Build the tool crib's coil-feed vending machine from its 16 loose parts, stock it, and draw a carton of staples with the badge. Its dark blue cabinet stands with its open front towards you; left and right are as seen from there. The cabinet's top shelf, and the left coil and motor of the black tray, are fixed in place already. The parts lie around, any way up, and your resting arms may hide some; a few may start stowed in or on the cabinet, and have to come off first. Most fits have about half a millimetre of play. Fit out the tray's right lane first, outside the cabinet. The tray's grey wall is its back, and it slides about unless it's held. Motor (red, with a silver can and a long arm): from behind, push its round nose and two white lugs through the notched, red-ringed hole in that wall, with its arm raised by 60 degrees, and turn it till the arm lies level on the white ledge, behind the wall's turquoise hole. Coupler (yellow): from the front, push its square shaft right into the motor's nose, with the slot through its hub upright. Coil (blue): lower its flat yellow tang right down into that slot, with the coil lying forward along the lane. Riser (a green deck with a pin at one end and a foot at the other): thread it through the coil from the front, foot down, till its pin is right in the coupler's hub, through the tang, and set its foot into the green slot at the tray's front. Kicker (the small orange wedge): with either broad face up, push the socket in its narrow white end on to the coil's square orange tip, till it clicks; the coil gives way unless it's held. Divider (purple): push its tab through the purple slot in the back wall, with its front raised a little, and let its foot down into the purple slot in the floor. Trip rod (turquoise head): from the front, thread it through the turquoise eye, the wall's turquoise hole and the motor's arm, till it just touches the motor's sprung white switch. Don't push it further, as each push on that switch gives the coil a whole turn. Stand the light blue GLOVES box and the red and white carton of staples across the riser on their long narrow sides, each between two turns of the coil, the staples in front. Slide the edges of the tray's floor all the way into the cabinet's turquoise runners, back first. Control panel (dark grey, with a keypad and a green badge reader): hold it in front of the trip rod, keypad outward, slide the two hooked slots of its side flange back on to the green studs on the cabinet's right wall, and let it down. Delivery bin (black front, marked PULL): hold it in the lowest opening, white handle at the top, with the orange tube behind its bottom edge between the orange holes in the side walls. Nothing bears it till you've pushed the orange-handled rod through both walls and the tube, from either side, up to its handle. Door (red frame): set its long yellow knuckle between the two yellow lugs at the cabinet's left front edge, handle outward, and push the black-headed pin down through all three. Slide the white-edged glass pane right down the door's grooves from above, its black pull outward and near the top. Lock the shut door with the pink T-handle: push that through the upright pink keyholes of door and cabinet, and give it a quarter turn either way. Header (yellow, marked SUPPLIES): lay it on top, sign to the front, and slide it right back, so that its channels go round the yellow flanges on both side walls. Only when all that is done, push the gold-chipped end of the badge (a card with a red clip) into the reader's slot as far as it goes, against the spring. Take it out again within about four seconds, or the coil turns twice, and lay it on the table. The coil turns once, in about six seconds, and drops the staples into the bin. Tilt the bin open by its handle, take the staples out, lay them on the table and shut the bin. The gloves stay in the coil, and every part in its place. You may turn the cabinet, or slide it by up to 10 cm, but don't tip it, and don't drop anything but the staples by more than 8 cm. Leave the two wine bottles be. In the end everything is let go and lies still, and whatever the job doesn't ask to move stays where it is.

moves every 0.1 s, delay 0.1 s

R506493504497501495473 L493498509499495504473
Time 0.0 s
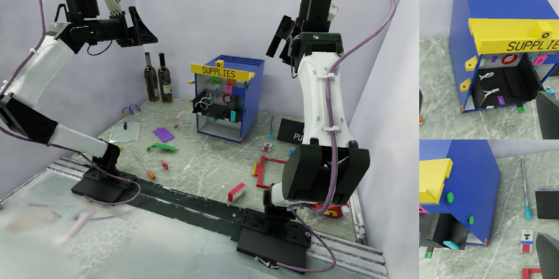C536 R560553424520519596592531475087 L449547458567506574573478435087

R512486508494502489473 L485497518498490509473
R517479512491502484481 L478494526497485513481
R520476513490503481500 L472490529498482515500
R521481509489503481500 L470492526498482515500
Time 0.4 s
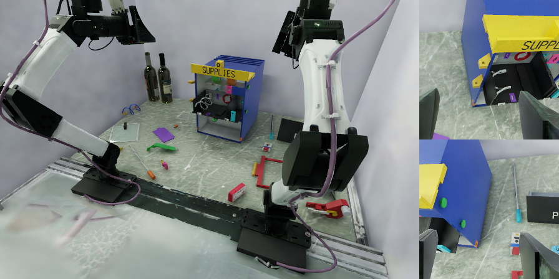C536 R562549428522522595594523473060 L447547464561514578579481441060

R520484505489504482500 L470494521499483514500
R517488502490503484500 L473496517499485513500
R513490497493503488500 L478494509501489509500
R508495495496502492500 L480492507501491508500
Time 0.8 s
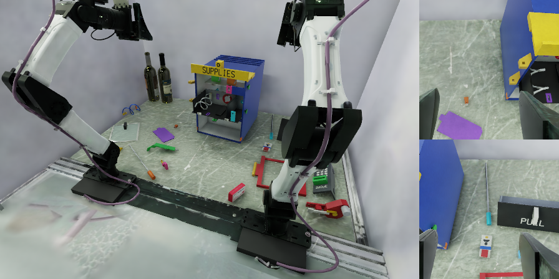C536 R567545432528528592595506470060 L442547472548525584588490453060

R505498495498501495500 L482492506501492506500
R504497496499501497500 L483490507502492506500
R503496497 L485490507502493505500
R502496498 L486491506502493505500
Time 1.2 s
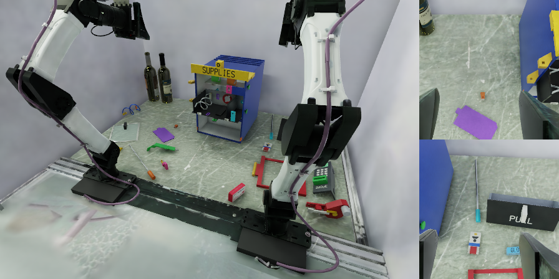C536 R568545432529529591595501469060 L439547474541529587591495459060

R502495499 L486489506502493505500
R502495499 L486489506502493505500
R501496500 L488489503503495503500
L490491501503496502500
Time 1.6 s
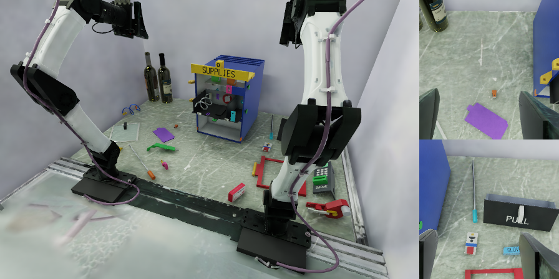C536 R569544431530529591595500469060 L437546477535532588593498463060

L491491498503497501500
L492491498503497501500
L493491498503498500500
L493490498504498500500
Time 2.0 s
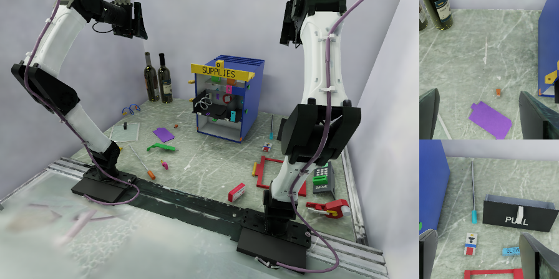C536 R569544431530529591595500468060 L437547477534532588594500465060

L495490498503499500500
L496491498503499500500
L497492498
L498498499
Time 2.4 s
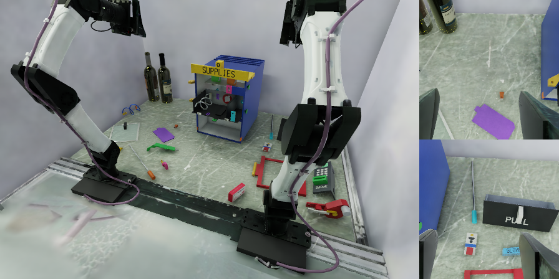C536 R569544431530529591595500468060 L435544477533530590594501466060

hold
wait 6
L501501501
R496508492494500502500 L499509492494500502500
R492516483488500504500 L498517483487500504500
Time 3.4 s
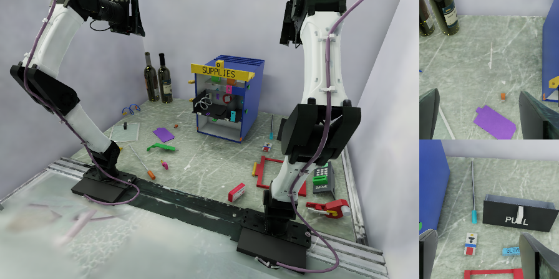C536 R569544431530529591595500468060 L435544476532530590594501466060

R488523476482500506500 L496524474482500506500
R486530472478501508500 L495528470479500507500
R483534472477500508500 L497534470477500507500
R485536473478500508500 L496534472477500507500
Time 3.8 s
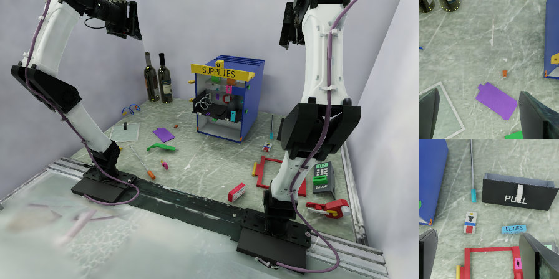C536 R567546426529540587595499468060 L433547470530541586594502466060

R487533475480501507500 L497530475479499506500
R491524481485501505500 L498522482485499504500
R491518484488501504500 L499518484487499503500
R493516486490501504500 L499516486489499502500
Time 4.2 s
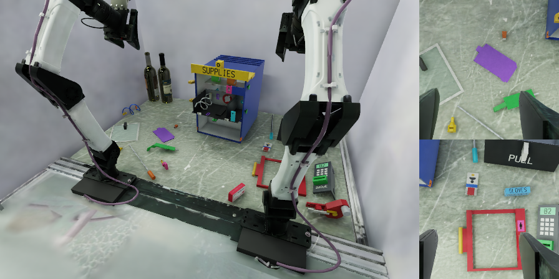C536 R564553420527555579595499468060 L432554464527556578594502466060

R493515487491500504500 L500513487490499502500
R494513488491500503500 L501513489491500502500
R493512490492500503500 L501511490491500502500
R492511491492500503500 L501511490492499502500
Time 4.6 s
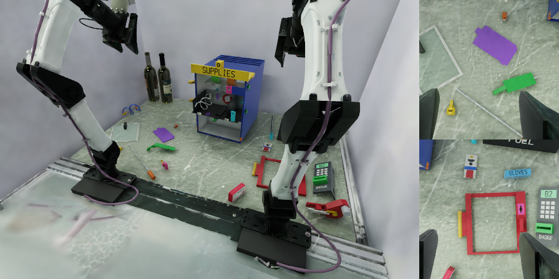C536 R563556417526561575595499467060 L431556461526562574594502466060

R492512490492500503500 L502510490492499501500
R494510492494500503500 L502509492493499501500
R496508494495500502500 L501506495495499500500
R496506496497500501500 L502504497496499500500
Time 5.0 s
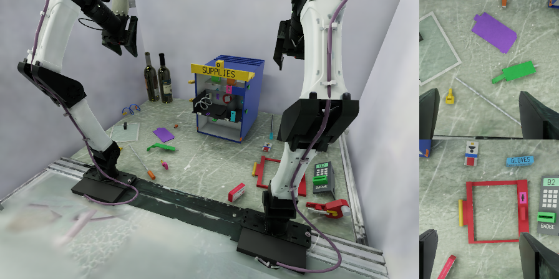C536 R562558415525565572595499468060 L430558459525566571594501466060

R496505497497500501500 L503504498
R497504498 L503503499
R497504498 L503503499
R498503499 L503503500
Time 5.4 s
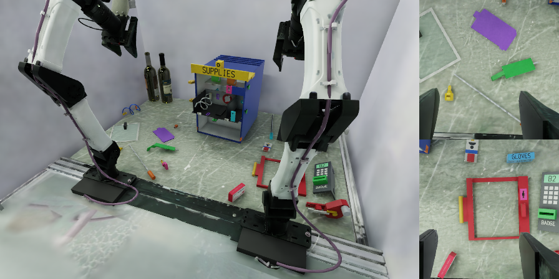C536 R561559415525566571595500468060 L430559459524567570594501466060

R498502499 L502502499
hold
hold
hold
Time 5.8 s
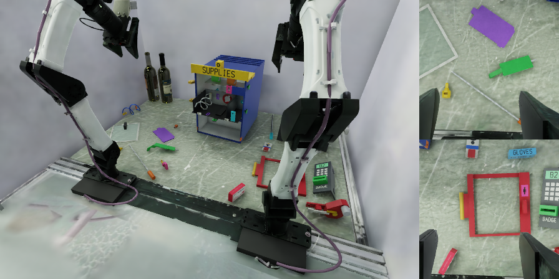C536 R560559414524568570595500468060 L431559458524569568594500467060

hold
L502494505503501499500
L505490509506501497500
L507486513508501496500
L510483517510501495500
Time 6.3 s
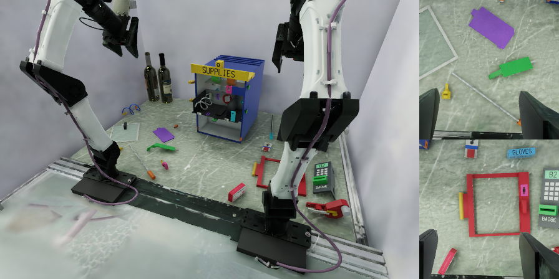C536 R561559414524568569595499467060 L431559459525568569594500467060

L509485515509501495500
L507488513508501496500
L505491509506501497500
L504493507504501498500
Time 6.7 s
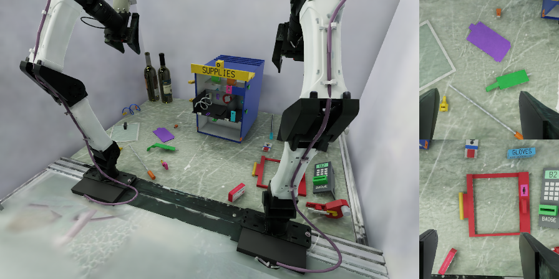C536 R561559414524568569595499467060 L433556461527563573594498467060

L503495506503501499500
L503496505503501499500
L503496505503501499500
L502497503
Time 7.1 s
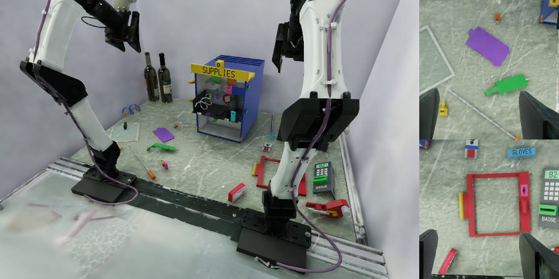C536 R561559414524568569595499467060 L433555462527561574594498467060

hold
hold
L500502499
L500501498
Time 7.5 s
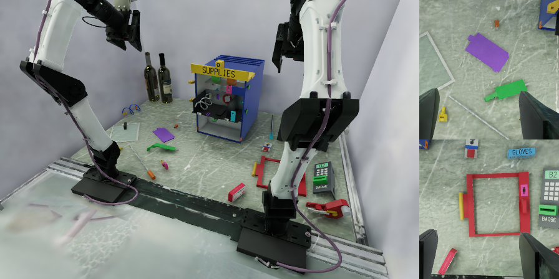C536 R561559414524568569595499467060 L434554463528560575594498466060

hold
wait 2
R501496505503500500500
R501492509506500500500
R501488513508500500500
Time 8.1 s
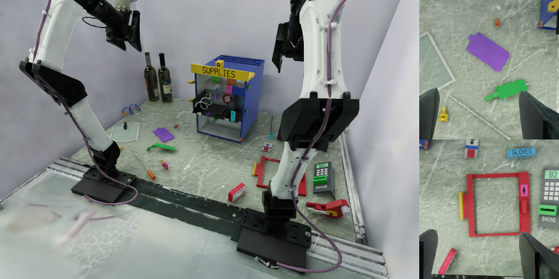C536 R561559414524567570595499467060 L434555463528560575594499466060

R501485517510500500500
R501488514508500500500
R501491510506500500500
R501494507504499500500
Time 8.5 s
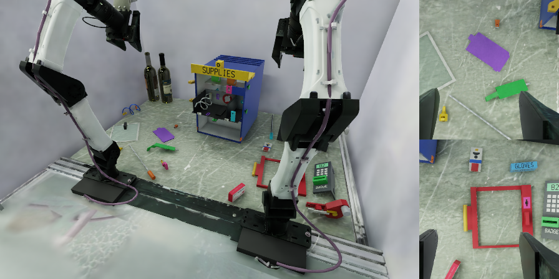C536 R561556417525563574595501467060 L434555463528560575594499466060

R501496505503499500500
R500497505
R500497504
R500498503
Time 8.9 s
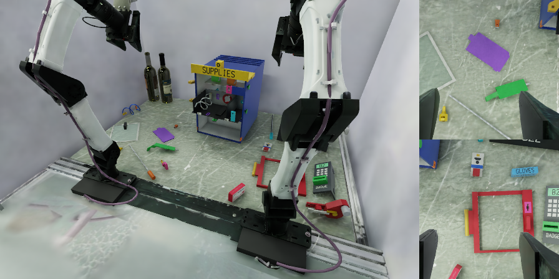C536 R561556418525561575595502467060 L434555463528560575594499466060

hold
hold
hold
hold
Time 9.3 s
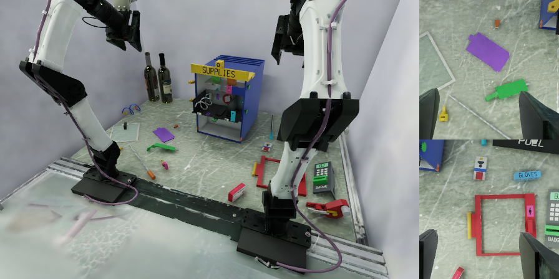C536 R560555419524560576595503469060 L434554463528560575594499466060

hold
hold
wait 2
L514503501502500499500
L529506503504501499500
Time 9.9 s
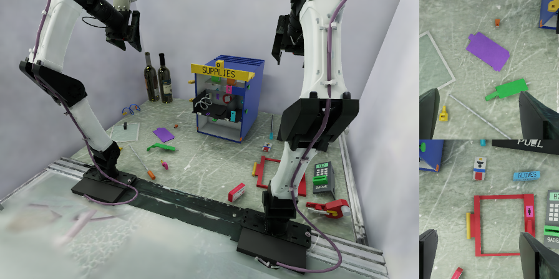C536 R561555419524560576595502469060 L434555463528560575594499466060

L541509505505501498500
L544508511507498497500
L544506517509495495500
L544504518510494494500
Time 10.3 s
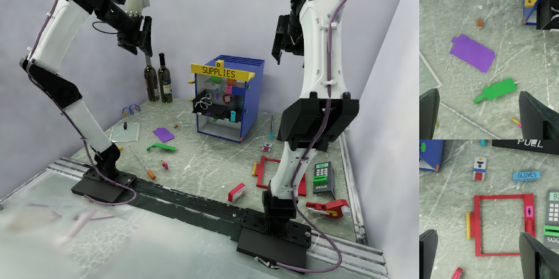C536 R561555419524560576595502469060 L445558460533559573591500458060

L545503518511494494500
L546501517511494493500
L546502517510495493500
L549505518509495494500
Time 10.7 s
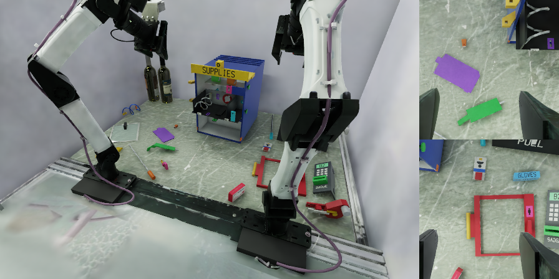C536 R561555419524560576595502469060 L458561461536553577590501457060

L550508518509495495500
L550508516509496495500
L551509514509496495500
L550508514509496494500
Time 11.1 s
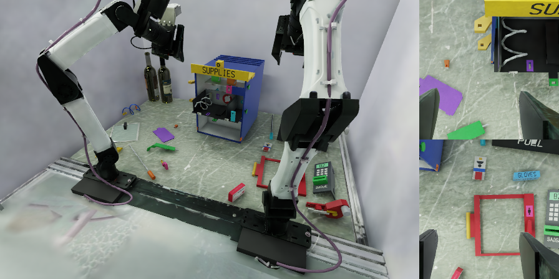C536 R561555419524560576595502469060 L472563464538547580590501456060

L550507513509496494500
L550509513509497495500
L550509512509497495500
L547510511509498496500
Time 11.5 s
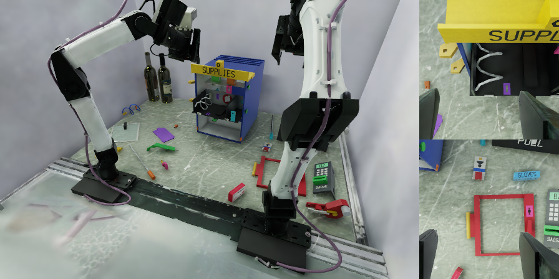C536 R561555419524560576595502469060 L486566465540540582590501456060

L535508509507497497500
L529507509507498497500
L525505508506497498500
L524506507506498498500
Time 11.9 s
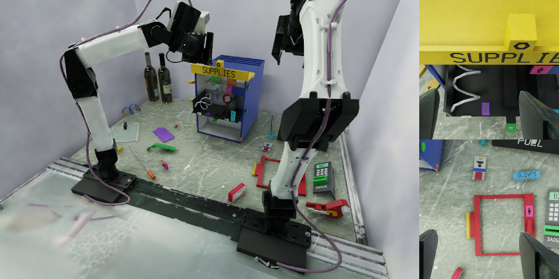C536 R561555419524560576595502469060 L497567467542534584590500456060

L523509506505498500500
L520508505504499500500
L516507505504498500500
L514507504504498500500
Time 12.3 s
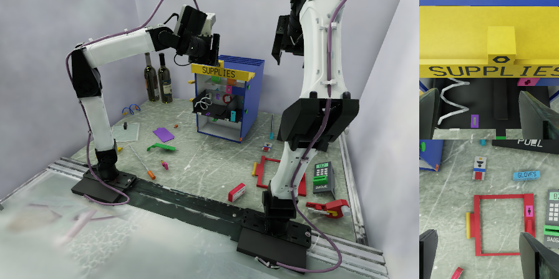C536 R561555419524560576595502469060 L502568468543531585589500455060

L514507504504498500500
L514508503503498501500
L514509504503498501500
L511509503502498502500
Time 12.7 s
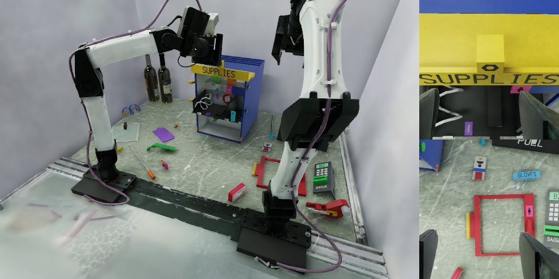C536 R561555419524560576595502469060 L505568468543528586589500455060

L508506503
L505503502
L504501502
L504501502
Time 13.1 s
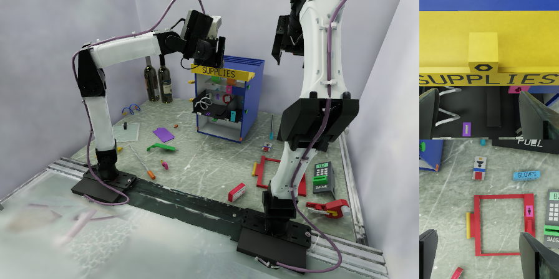C536 R561555419524560576595502469060 L507570468543529586589501455060

L504501502
L504502502
L502501502
hold
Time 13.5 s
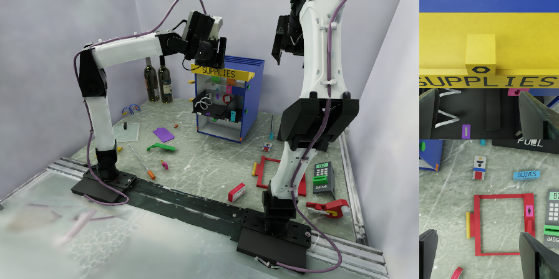C536 R561555419524561576595502469060 L508570469542528587590502456060

hold
hold
hold
hold
